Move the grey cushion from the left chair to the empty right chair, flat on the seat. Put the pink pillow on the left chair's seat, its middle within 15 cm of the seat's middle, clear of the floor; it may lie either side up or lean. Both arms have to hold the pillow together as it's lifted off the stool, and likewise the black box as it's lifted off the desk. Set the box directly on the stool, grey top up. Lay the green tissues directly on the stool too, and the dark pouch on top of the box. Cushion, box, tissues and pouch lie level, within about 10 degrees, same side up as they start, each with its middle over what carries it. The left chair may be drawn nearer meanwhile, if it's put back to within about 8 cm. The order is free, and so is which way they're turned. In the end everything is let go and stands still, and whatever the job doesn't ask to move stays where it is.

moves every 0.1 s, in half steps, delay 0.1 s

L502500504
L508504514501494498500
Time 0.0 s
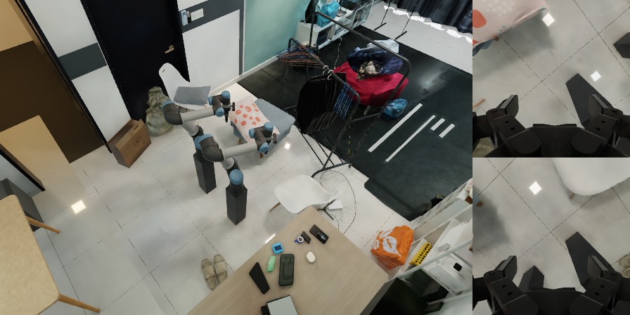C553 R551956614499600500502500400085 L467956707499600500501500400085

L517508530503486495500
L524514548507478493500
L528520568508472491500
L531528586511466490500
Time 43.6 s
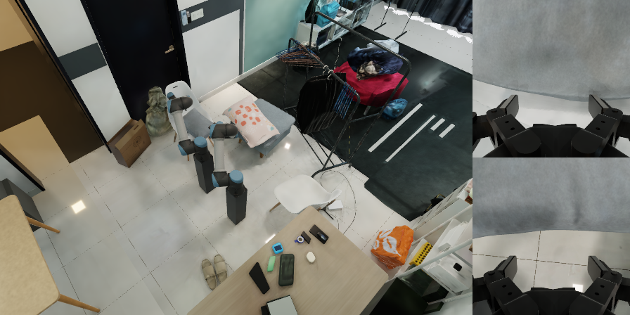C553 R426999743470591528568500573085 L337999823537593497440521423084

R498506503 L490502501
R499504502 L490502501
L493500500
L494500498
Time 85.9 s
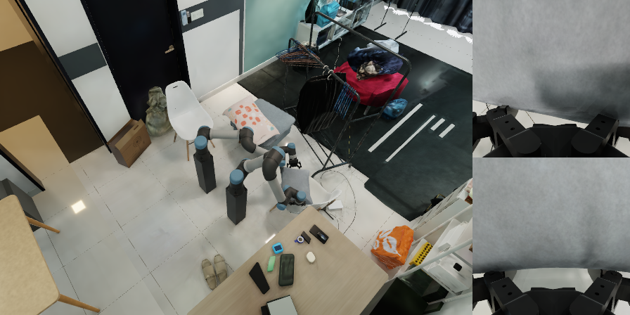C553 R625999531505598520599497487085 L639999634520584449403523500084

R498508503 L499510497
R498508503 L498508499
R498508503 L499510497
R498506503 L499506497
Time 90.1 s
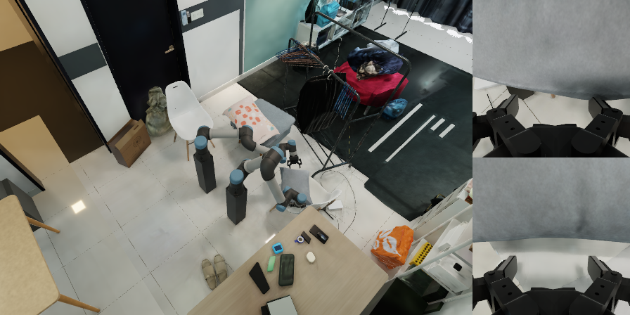C553 R624999524504598521599498488085 L640999640519584449403523500084

R501468484 L501474524
R500480488 L500484519
R501490491 L500494514
R502494494 L500498512
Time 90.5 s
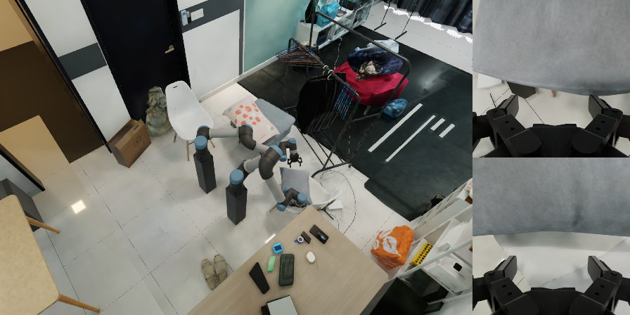C553 R624999522505598521599498488085 L640999642520584449403523500084

R500494496 L500498512
R499494494 L499502513
R500494496 L500500512
R499496497 L501500510
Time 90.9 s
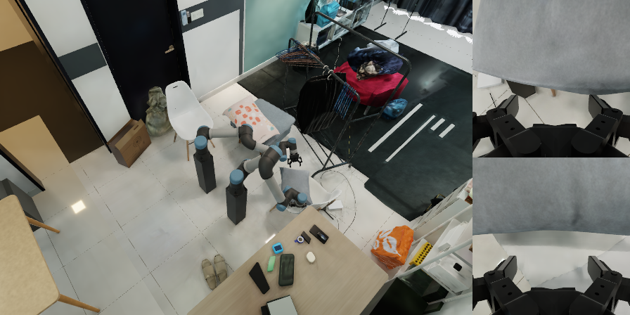C553 R624999522505598521599498488085 L640999642520584449403523500084

L500500504
hold
hold
hold
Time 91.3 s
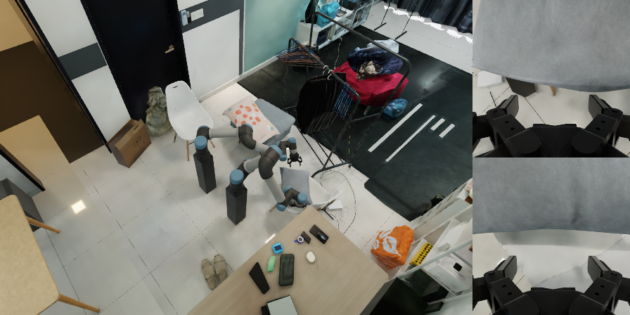C553 R624999521505598521599498488085 L640999643520584449403523500084

hold
L497496527
L489482595501494506500
L471462692501484510500
L439442783500476514500
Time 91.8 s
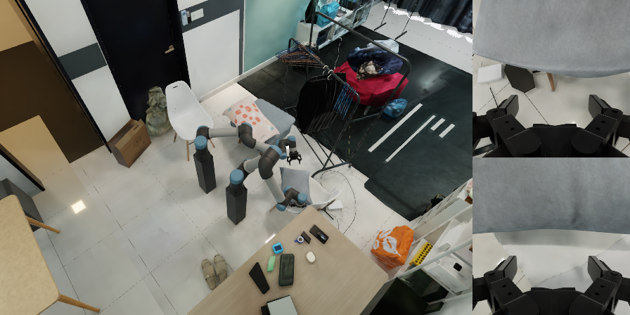C553 R624999521505598520599498488085 L639999653519584450402521498084

L449456707499482509500
L422446739498480511500
L377434784494474513500
L388442751495478511500
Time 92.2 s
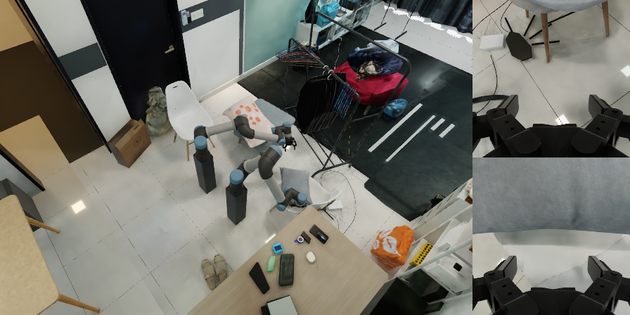C553 R624999521505598520599498488085 L627999697519585452402514485084

L358438746493476512500
L318430757491472514500
L336438725493476512500
L327438691492476509500
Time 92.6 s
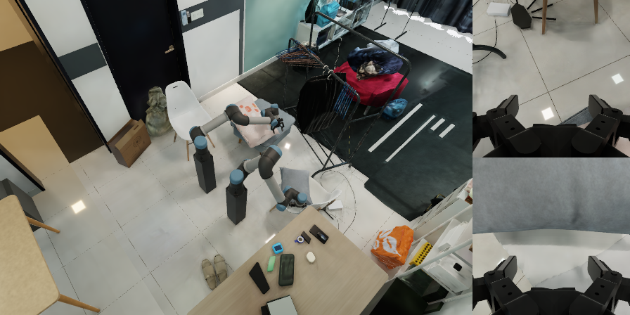C553 R624999521505598520599498488085 L598999746521585451405505468084

L309436677490476508500
L332444654491478506500
L353454615492484505500
L373462588492486505500
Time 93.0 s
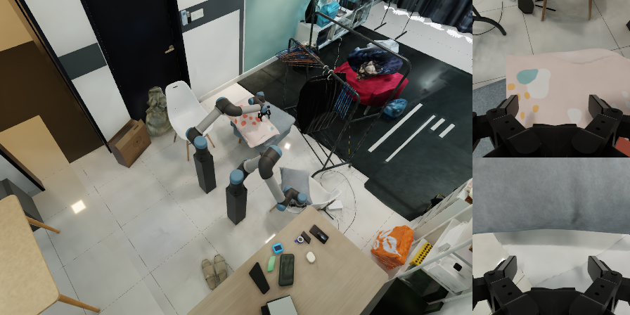C553 R624999521505598520599498488085 L568999776523583450411498455084

L370462586492486505500
L443482535496494502500
L484496506
hold
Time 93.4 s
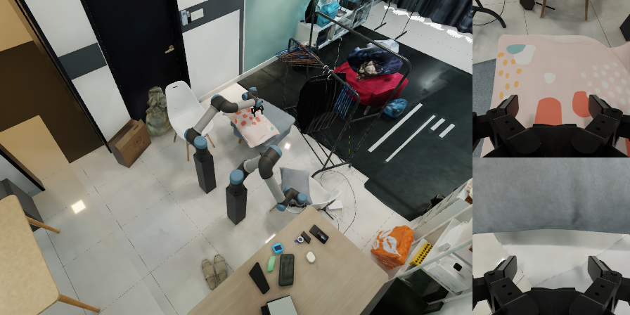C553 R624999521505598520599498488085 L551999787525582449413495450084

hold
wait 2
L486504522501496498500
L441516581503486495500
L373534659508472491500
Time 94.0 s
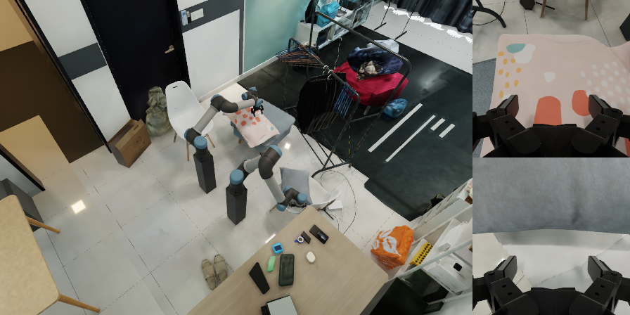C553 R624999521505598520599498488085 L550999789526582449414496449084

L301550720512462489500
L355538654510474492500
L324542658510470492500
L286546665513466491500
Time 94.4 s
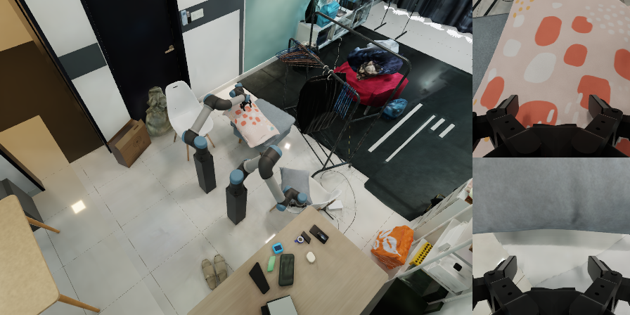C553 R624999521505598520599498488085 L522999820539583461425504434084

L309542644509470494500
L320538616510474495500
L334534594509476496500
L328534592509476496500
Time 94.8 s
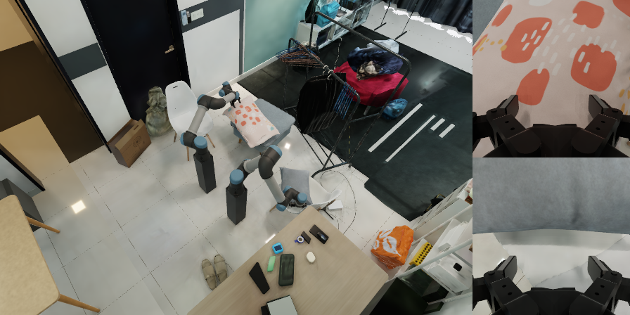C553 R624999521505598520599498488085 L489999844548584474438511422084

L418518540503490499500
L479510510
L498506499
L500508500
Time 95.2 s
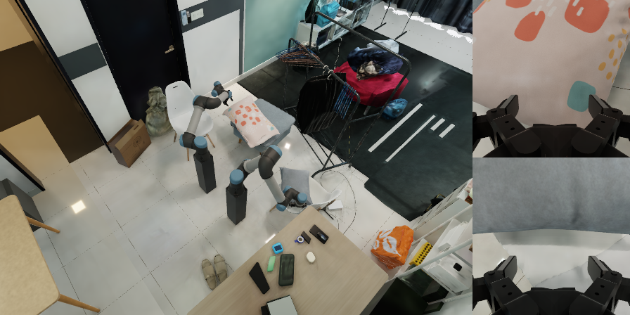C553 R624999521505598520599498488085 L473999852551584480444514418084

L500506500
hold
hold
hold
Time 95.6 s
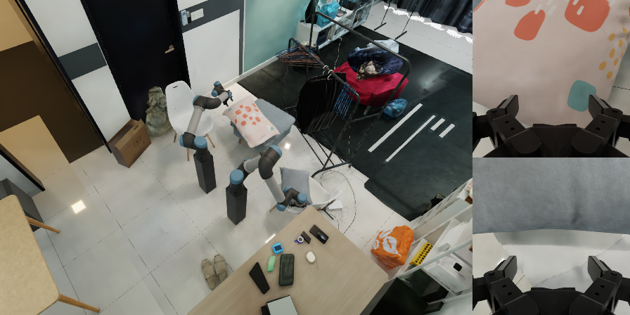C553 R624999521505598520599498488085 L473999852551584480444514418084

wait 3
R495472537500500504500
R475414622496498510500
R446364693490496515500
R438376681490496512500
R461434596495498508500
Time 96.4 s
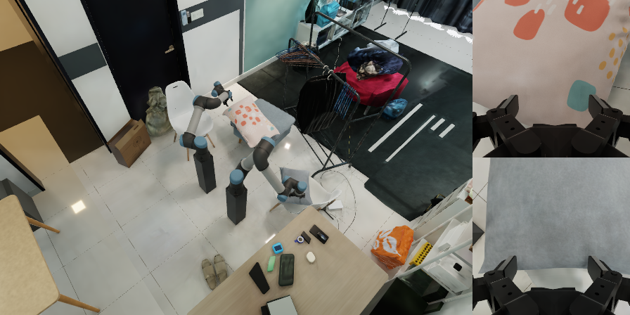C553 R616999548497599516599504489085 L473999852551584480444514418084

R488484526
hold
hold
hold
